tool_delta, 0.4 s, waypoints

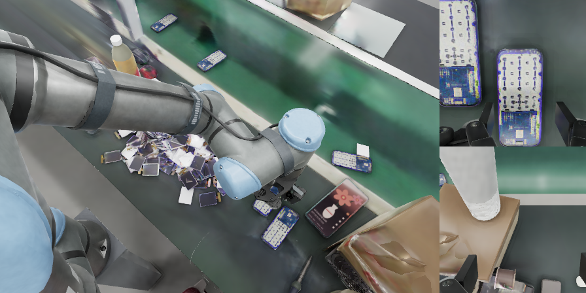R 442 317 -87, 32 88 36, 77 -2 -64, 88. L 138 705 251, -1 100 -1, -76 0 64, 58. Camera 749, 0 88 48, 100 0 0

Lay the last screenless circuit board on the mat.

L454572467500500502499
